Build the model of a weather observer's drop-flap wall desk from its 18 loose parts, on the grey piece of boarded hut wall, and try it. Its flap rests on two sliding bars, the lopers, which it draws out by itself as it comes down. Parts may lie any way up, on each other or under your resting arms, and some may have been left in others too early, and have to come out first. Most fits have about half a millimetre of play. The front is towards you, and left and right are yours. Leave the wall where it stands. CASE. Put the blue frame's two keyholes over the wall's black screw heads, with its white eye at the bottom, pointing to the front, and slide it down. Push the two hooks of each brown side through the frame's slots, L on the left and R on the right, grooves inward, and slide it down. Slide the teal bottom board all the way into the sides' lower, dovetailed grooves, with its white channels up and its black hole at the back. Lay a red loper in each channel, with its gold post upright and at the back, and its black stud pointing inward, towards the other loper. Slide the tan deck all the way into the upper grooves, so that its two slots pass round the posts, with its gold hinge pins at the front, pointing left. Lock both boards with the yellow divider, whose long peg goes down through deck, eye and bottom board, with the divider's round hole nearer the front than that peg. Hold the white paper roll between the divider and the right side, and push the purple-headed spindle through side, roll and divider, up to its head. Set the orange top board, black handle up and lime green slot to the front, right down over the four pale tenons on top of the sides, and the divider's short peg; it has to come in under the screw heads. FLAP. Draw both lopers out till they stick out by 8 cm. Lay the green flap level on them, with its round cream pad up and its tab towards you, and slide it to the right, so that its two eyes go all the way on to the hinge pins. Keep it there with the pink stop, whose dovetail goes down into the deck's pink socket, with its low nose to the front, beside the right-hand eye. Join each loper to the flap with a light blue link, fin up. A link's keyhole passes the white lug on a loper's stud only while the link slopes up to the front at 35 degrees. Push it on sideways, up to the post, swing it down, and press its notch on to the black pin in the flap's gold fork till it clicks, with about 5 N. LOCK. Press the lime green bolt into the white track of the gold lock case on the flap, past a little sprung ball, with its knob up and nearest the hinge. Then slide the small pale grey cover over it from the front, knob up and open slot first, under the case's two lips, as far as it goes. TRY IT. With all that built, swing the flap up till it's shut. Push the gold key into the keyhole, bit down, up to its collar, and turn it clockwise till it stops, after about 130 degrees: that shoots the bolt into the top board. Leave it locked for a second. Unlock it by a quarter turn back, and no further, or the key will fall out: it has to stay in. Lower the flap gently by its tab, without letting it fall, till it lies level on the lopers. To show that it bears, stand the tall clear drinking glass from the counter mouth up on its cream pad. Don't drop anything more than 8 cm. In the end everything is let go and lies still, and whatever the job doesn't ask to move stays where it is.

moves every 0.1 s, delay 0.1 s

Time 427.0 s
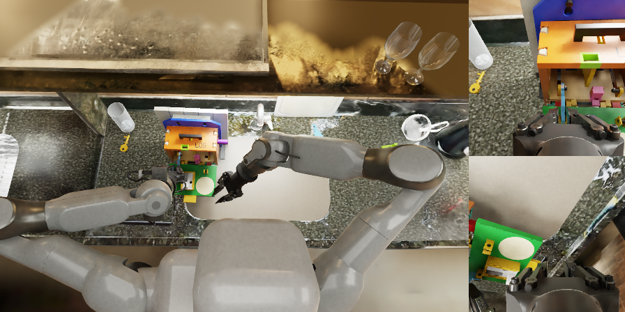C570 R486765307444578473541497409028e603662302 L453766339504580560600500494015e365681276

hold
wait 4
R503503509499503499500e500500500
R513512532497512497500e501500499
R530525564495525493500e501498498
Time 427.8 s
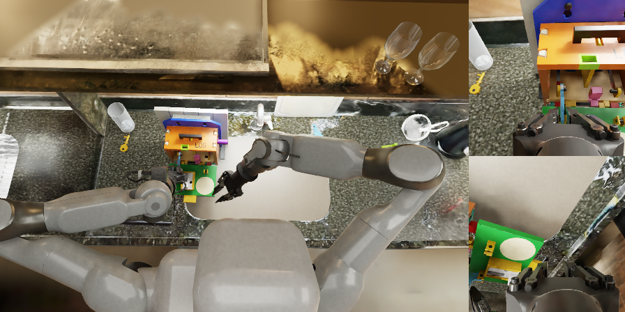C570 R487766310444578474537496407028e603662302 L453766339504580560600499494015e364681276

R554536591494536489500e501497497
R582542606494543485500e502496496
R611544611495547483500e502496496
R575526567498528490500e502497497
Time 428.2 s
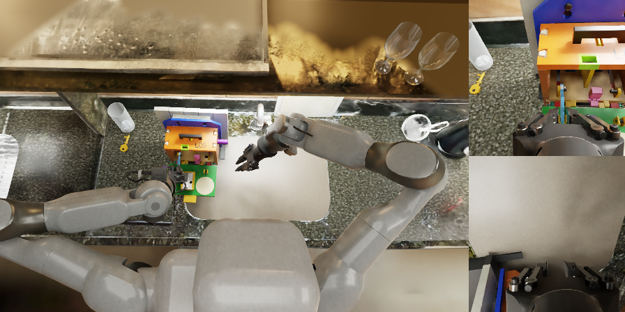C570 R511781346449586495484484403028e603661301 L453765339504580560600499494015e364681276

R588521559499528489500e502497497
R622521569498538486500e501496497
R595514550500526489500e502497497
R591507537501524490500e502497497
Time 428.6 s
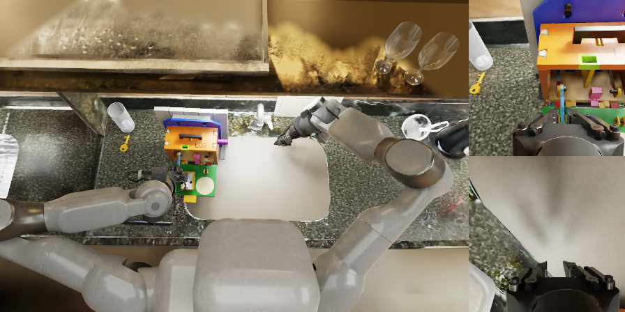C570 R549790372466593512440489421028e603660300 L453765339504580560600499494015e364681276

R606503537501529489500e501497498
R612499533501526487500e501497497
R569495518501515492500e501498498
R528496508501506497500e501499499
